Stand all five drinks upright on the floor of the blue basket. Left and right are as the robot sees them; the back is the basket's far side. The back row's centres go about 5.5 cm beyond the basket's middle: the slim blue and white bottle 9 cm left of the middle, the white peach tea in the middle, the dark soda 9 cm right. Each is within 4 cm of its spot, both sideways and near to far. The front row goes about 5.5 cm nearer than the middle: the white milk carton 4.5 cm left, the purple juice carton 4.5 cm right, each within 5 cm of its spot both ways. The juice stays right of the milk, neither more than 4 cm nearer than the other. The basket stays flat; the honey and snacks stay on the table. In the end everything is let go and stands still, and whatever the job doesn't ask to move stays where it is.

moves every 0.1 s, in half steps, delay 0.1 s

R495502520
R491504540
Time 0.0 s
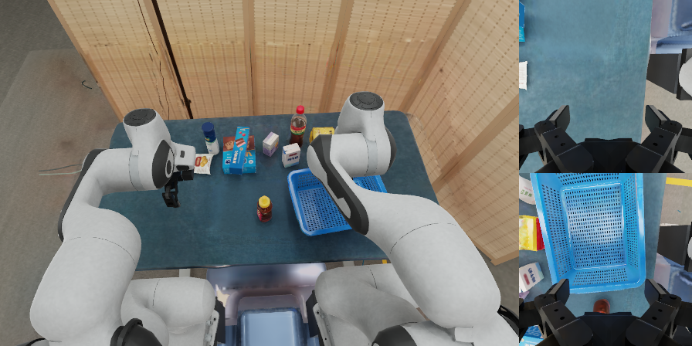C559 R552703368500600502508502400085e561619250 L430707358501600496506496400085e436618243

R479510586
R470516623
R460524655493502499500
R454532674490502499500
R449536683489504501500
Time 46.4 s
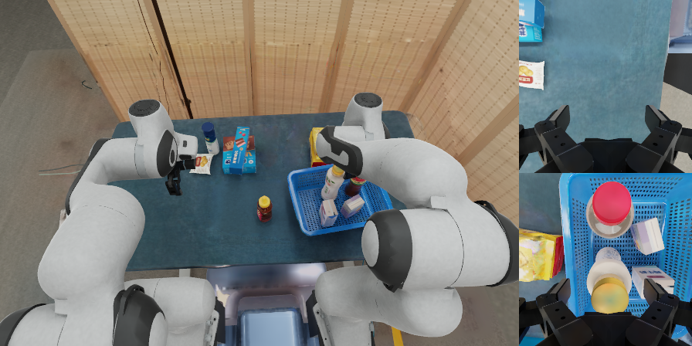C559 R565726392501600501517501401084e562611284 L430710372500600499505499400085e435614257

R574396427 L526552695
R599408404 L525550697499498499500
R616422389500496506500 L525548694
R607442386502494507500 L523546693
R593460390502494507500 L522544691
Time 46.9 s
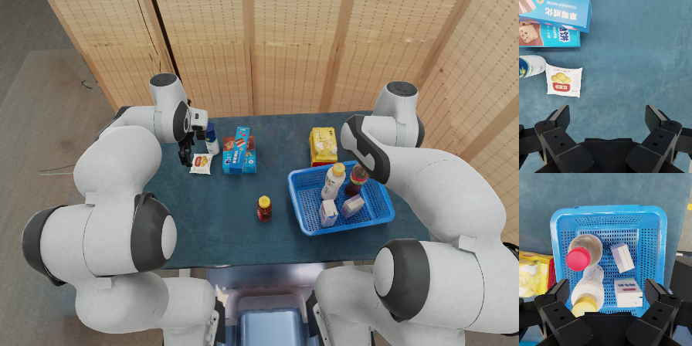C559 R586711381503600500514499401085e564612270 L433719406500600498504498400085e434613295

R559480410500492506500 L521544693503498500500
R531494429500492506500 L521544693
R506498452500492506500 L519542673
R491498465499492504500 L517538655
R487494472499492504500 L512528621499496501500
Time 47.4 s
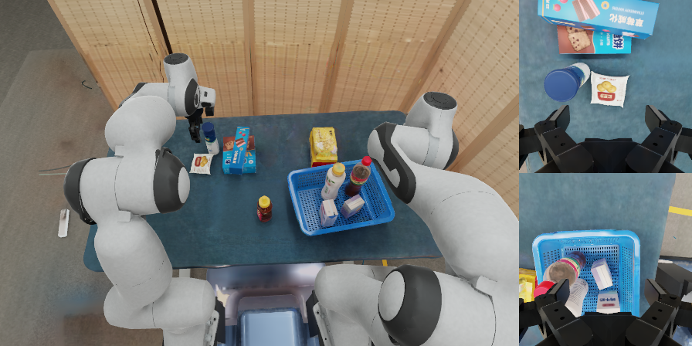C559 R596710372502600500514500401085e564615261 L435726433501600500504500400085e434622319

R486492477499492504500 L508518593
R486490477500492506500 L506508559
R486490477500492506500 L503502535
R487490478502494504500 L504498520
R489492482 L502496513
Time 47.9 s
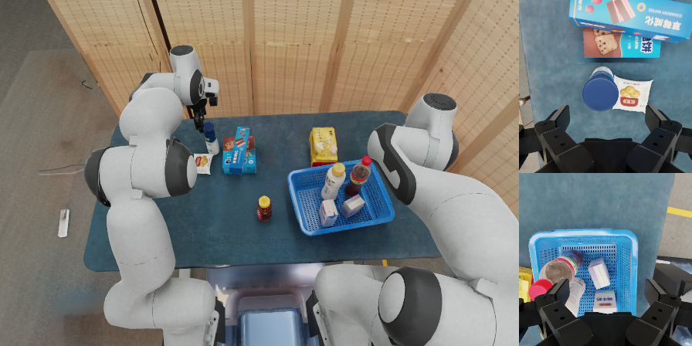C559 R596710371501600499516499401085e564615260 L436729446501600500505500400085e434631331

R489494488 L502498510
R491498495 L502502507
R493500502 L500506506
R496502504 L499506501
R497502506 L497504500
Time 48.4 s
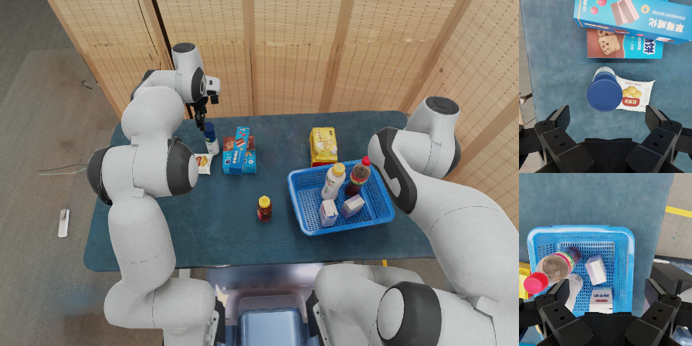C559 R595708368501600501517501402085e563616255 L437729448500600499506499400085e434632332

R500502506
R503502505
R503502505
R503502505
R503502505
R503502505
R503502505
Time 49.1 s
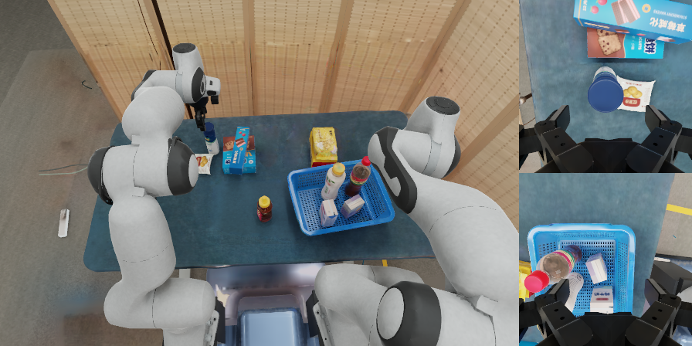C559 R594709368500600501517501401085e563616256 L437729448500600499506499400085e434632333

R503500505
R503498505
R503496505
R502496504
hold
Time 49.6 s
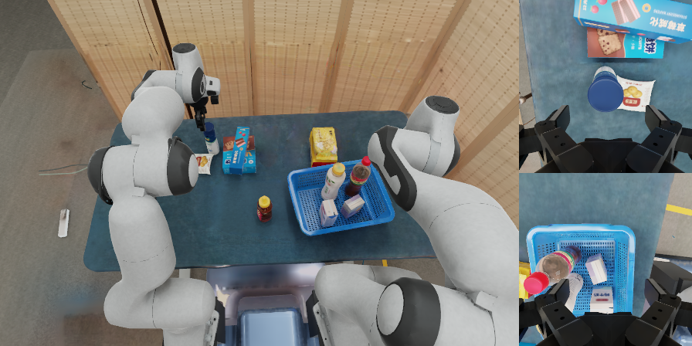C559 R595709369500600500517500401085e563616257 L437729448500600499506499400085e434632333

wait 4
L503516500
L504536501
L509560502
L512584508503502500500
L512588511
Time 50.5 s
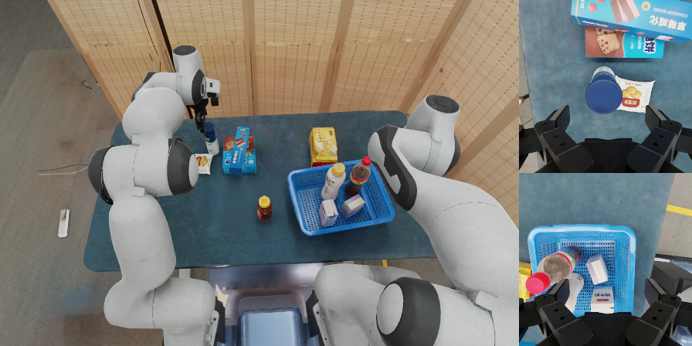C559 R595709369500600500517500401085e563616257 L437732447500600499506499400085e434633333

L512582511
L512564511
L510550509
L510530509
L510520507
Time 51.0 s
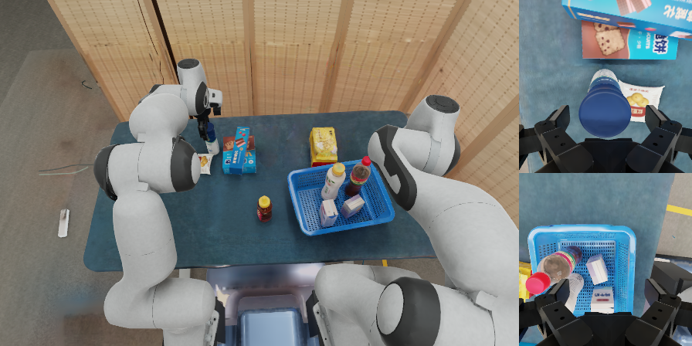C559 R595709369500600500517500401085e563616257 L437744448500600499506499400085e434636337

L510514507503502500460
L510514507503502500460
L510514507503502500460
L510514507503502500460
L510514507503502500460
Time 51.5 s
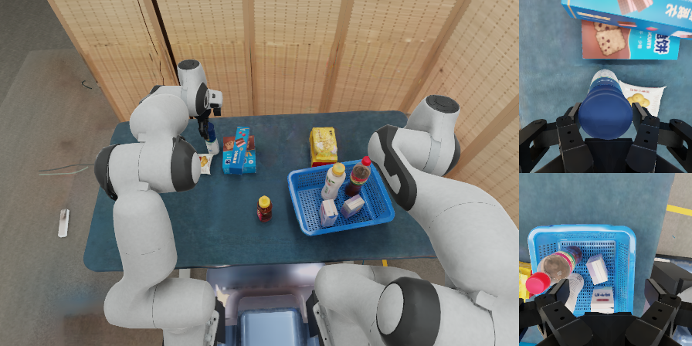C559 R595709369500600500517500401085e563616257 L437744448500600499506499400049e434637337

L510516507503502500460
L509516505503500500460
L509514505501500499460
L507514504501500499460
L507514504
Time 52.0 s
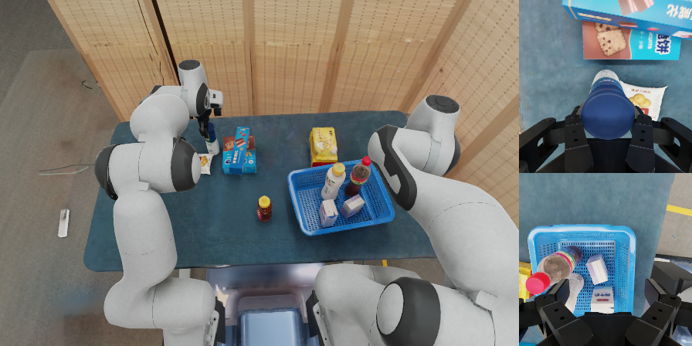C559 R595709369500600500517500401085e563616257 L437744448500600500505500400042e435637337

L507492507
L508470509
L508422521
L505372531
L501328525
L499302516
L510318495
L523346480
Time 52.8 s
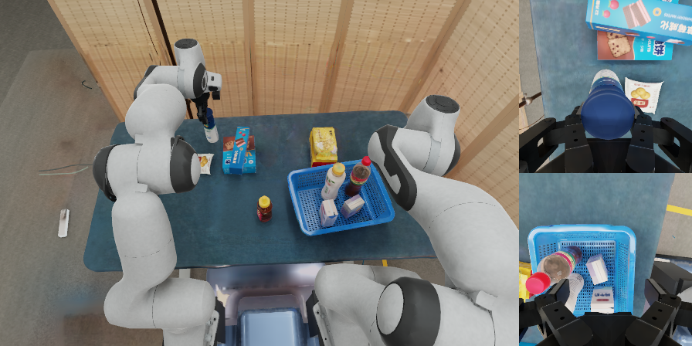C559 R595709369500600500517500401085e563616257 L438721453500600501505501400042e435634334

L558394456497498500490
L590432436
L620460414497494500490
L636476393497494500490
L638478382497492500490
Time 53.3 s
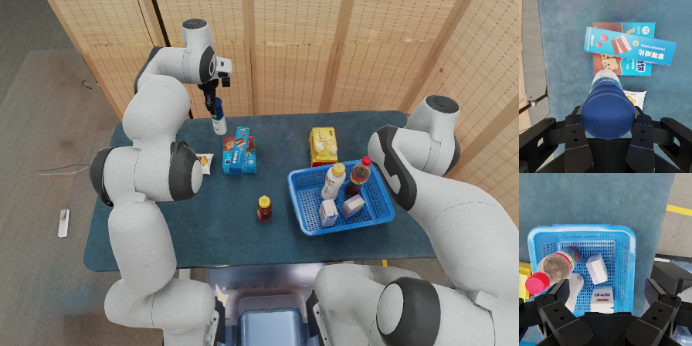C559 R595709369500600500517500401085e563616257 L452710447501600501506500400042e438629328

L634476381500492500490
L627474383501492501490
L623474387503494503490
L623476390503494503490
L624476391504494501490
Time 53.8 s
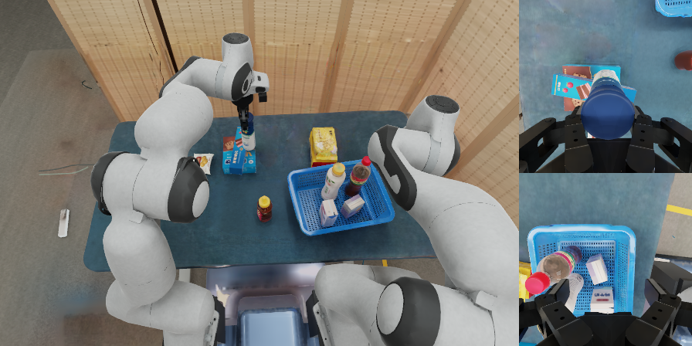C559 R595709369500600500517500401085e563616257 L484709426500600499509498400042e445621316

L624478394504492501490
L623478395504492501490
L622476397503492500490
L622476400503492500490
L622476403503492500490
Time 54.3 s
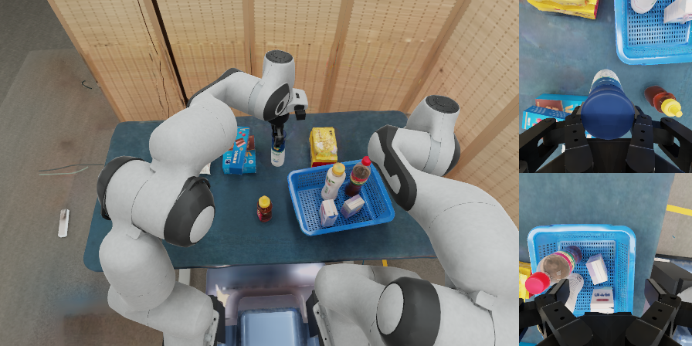C559 R595709369500600500517500401085e563616257 L509709409500600499512499401042e449619309

L622476405504492501490
L616484413504494501490
L609490420504494501490
L580516443503494500490
L555544466
